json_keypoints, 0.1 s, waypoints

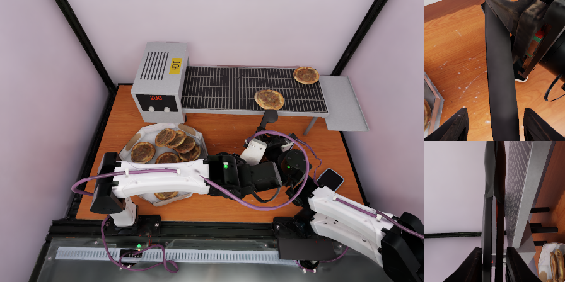R 273 -142 229, 92 40 0, -2 5 -100, 17. L 147 -92 236, 66 -27 -70, -42 -91 -4, 43. Camera -147 1 851, 52 2 -85, 2 -100 -2
{"right": {"points": [163.0, -189.8, 229.9, 273.6, -143.0, 248.1, 272.7, -141.3, 210.9]}, "left": {"points": [68.1, -59.8, 319.8, 134.2, -121.0, 234.4, 160.6, -63.4, 237.2]}}

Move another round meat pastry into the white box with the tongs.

{"right": {"points": [177.5, -199.7, 276.0, 282.5, -139.5, 271.2, 279.2, -144.9, 239.7]}, "left": {"points": [40.6, 0.0, 375.3, 89.1, -73.0, 286.1, 134.3, -20.0, 295.0]}}
